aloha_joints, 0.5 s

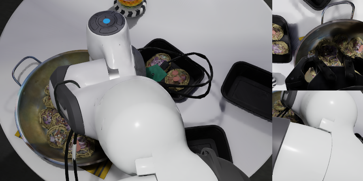R joints -24 28 3 -111 -3 139 -34, 583 -226 119, 0 -1 -100, -27 96 -1, 58. Camera 141 -13 1105, 40 -25 -88, -53 -85 0
[-0.422, 0.488, 0.058, -1.937, -0.045, 2.431, -0.594, 0.66]

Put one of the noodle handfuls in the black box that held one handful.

[-0.453, 0.392, 0.069, -1.954, -0.026, 2.343, -0.654, 0.21]
